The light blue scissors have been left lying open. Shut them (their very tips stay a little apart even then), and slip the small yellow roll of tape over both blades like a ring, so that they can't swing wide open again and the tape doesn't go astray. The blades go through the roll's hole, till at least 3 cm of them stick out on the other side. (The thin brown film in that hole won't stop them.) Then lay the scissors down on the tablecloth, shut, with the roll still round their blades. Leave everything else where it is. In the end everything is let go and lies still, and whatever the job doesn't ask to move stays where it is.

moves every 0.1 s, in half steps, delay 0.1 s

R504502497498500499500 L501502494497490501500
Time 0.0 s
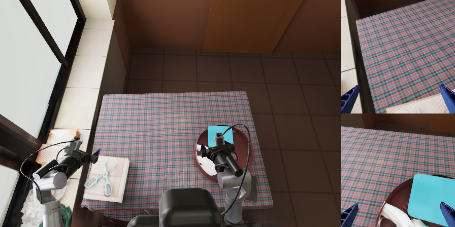C562 R551769349485556582598499519103e564768245 L395771346530556577593501463104e390744231

R508504493496500500500 L501504489493478501500
R522510484487498498500e557488511 L505510478487460503500
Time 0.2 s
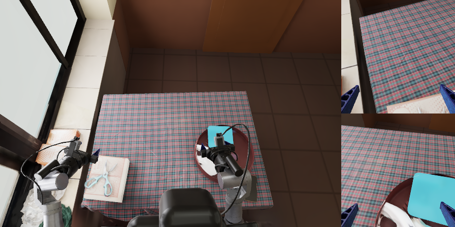C562 R551769349485557581598499519103e565768245 L394772345525558578595500470104e391744230

R531514478482498495500e577480516 L506512470484444505500
R539520477481498493493 L516512463481440502500
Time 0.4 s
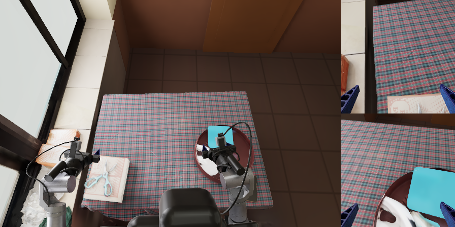C562 R553771346485562577598500520103e570766246 L393774343509563577599500489104e392745228

R537522476479498496493 L518512464480436499500
R539524475478498495493e558476514 L516512468482436495500
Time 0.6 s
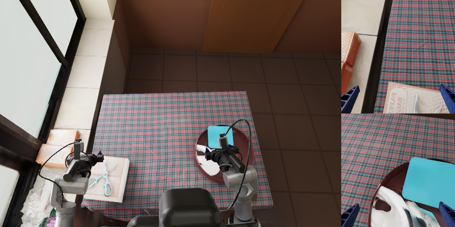C562 R557773344485567572598499521099e576764248 L393776338490569572599500514104e394748230

R539524477479498494500e566470511 L517514471483436494500
R537528476479498494495 L513516471482434491500
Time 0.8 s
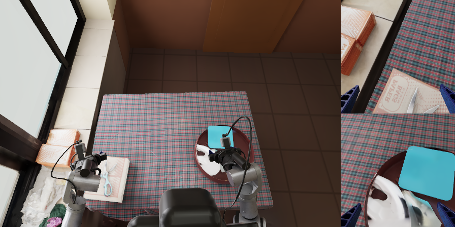C562 R561776341485573566598500522095e582762249 L394777334474574562592500539104e398751237

R532530476478498495500 L515516470484434487500
R535530475479498494495e548470506 L511520470486434484500e415382576
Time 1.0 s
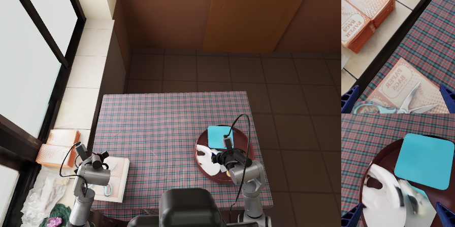C562 R564779338486579560597499523092e586760250 L395779331464579549580499560104e399751245

R534530477479498494500e557464502 L497522462482430487500e408342581
R535534475479498494495 L493526456481420484500e440358579
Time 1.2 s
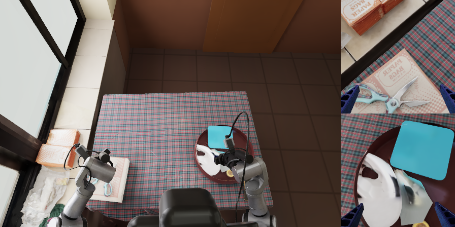C562 R568782336487584554597499524089e591757251 L397781328461584538566497575104e392741252

R533534474478498495500 L488524453484414483500e472392569
R532534476478498495494e541466507 L490524457489414481500e491438545
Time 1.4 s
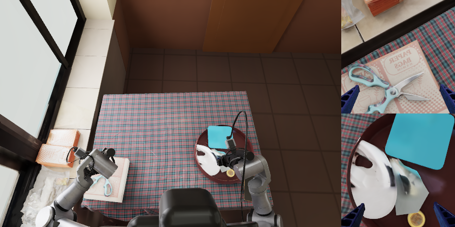C562 R571786333489588546597499525086e595754251 L398784324459588521543498590104e387730259

R533534479479498494500e547458508 L495522466494424481500
R532538476477498493495 L502526470497428479500
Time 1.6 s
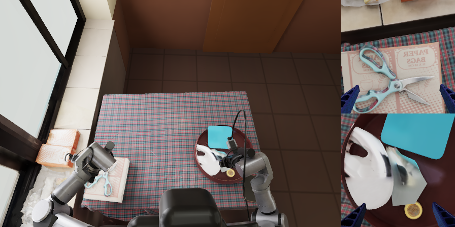C562 R574789330490592539597500525083e598751252 L397787319461592506513500599104e386725263

R527538478478498495500 L505526471502430479500
R529536479479498494495e526468515 L504528470504430479500e487494478
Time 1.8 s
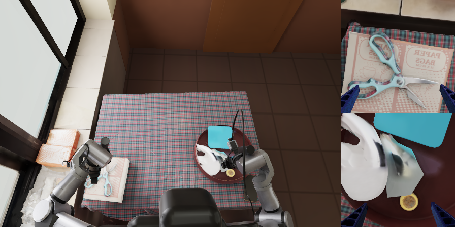C562 R578793328492595531597500526080e601748253 L398790316468595496486500599104e387725263

R529536479479498494500e532460516 L505530471506430479500e480486468
R529538479479498494495 L498528472511432483500
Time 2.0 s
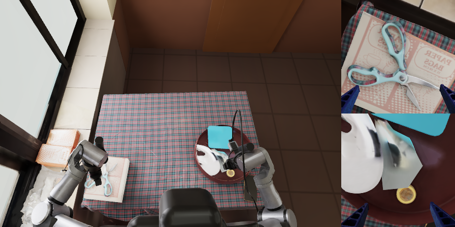C562 R580797325493597524596500527077e604745254 L399793313478597491461500592104e385725260

R526540480479498494500 L501530471513432484500
R523538480479498494495 L503528472513434484500
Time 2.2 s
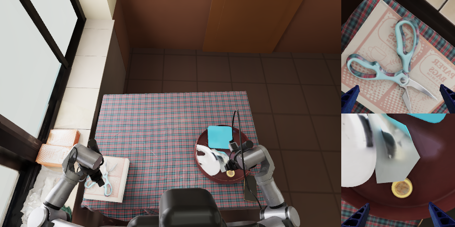C562 R583801323495599516596500528074e605743256 L399796311487599491438499579104e383725255

R522538482479498494500e512468529 L504528475513436487500e479486440
R518532487483498494500e518462527 L504524479513448491500e481482448
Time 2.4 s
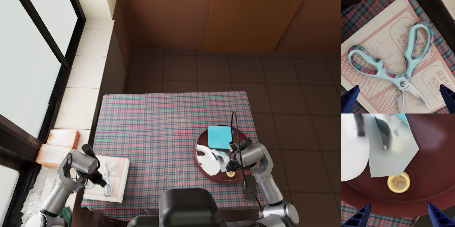C562 R585805321497600508596500529071e605742259 L400799308495600493420500561104e382726249

R518524491488498494500 L498520481510462494500
R507514495492498498500 L501512489506476496500
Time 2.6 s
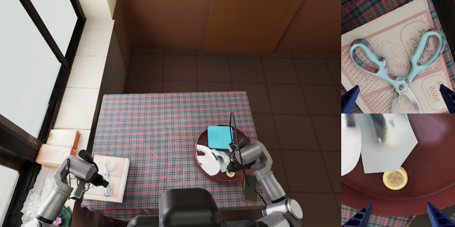C562 R587808320500600502596500529070e606738261 L400801306499600497411500545104e380724244

R504506497 L501508494505486498500
Re511482505 L501502498503494499500
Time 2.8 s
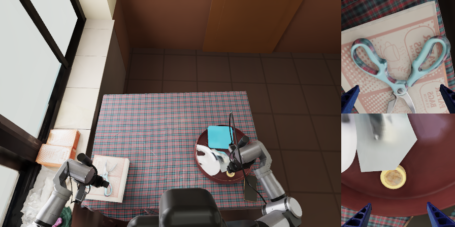C562 R588809319500600500595500530070e606738262 L400802305500600499408500538104e380725241

Re511482505
hold
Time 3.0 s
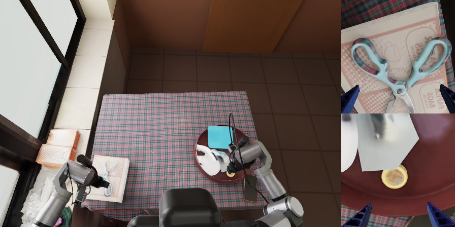C562 R588809319500600500595500530070e607736262 L400802305500600500407500537104e380725240

hold
hold
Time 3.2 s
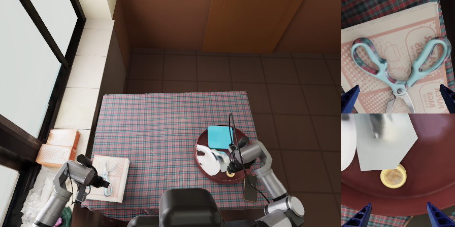C562 R588809319500600500595500530070e607736262 L400802305500600500407500537104e380725241

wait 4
R495520502 L501520498
R490538506 L502538496
R487548503498498499494 L504544496500502500495
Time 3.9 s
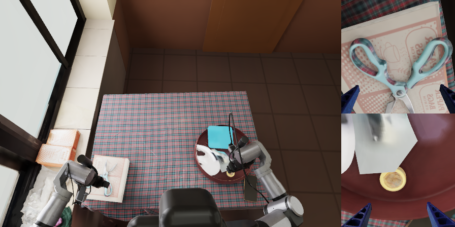C562 R587813320500600500596500530070e606737263 L400806305500600500407500537104e381727240

R490544502500498500494e492506507 L502540496500502500495
R491536500e496500507 L501532498
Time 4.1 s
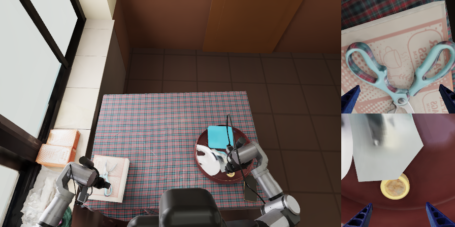C562 R586817320500600500595500530067e605738263 L401809305500600500407500537101e381728240

R498530499 L498522499
R499526502 L500514500
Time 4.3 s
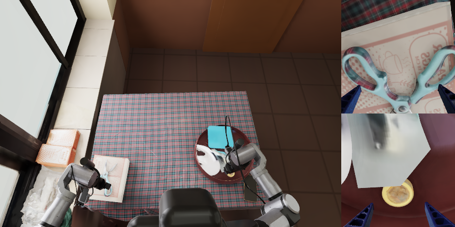C562 R586820320500600500595500530065e605738264 L401812304500600500407500537099e382730240

R498522499 L500510500
R498514499 L500508500
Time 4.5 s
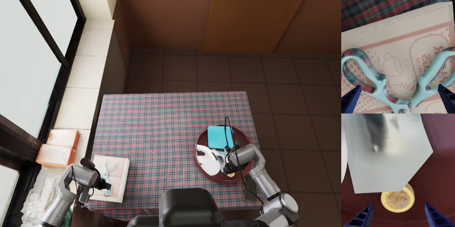C562 R586823320500600500595500530065e604739264 L401814304500600500407500537099e382730240

R498514499 L499508502
R498514499 L499508502
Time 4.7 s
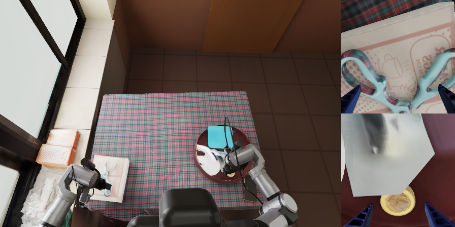C562 R586824320500600500595500530065e604740264 L401814304500600500407500537099e382731240

R498514499 L500508500
R498508499 L500506500
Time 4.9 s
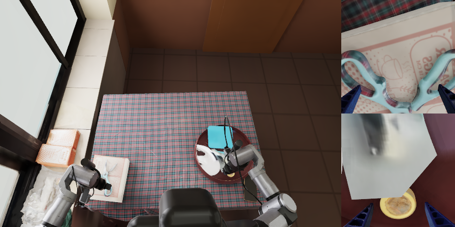C562 R586825320500600500595500530065e603740264 L401815304500600500407500537099e383731240

R498508499 L500506500
R500510500 L500508500
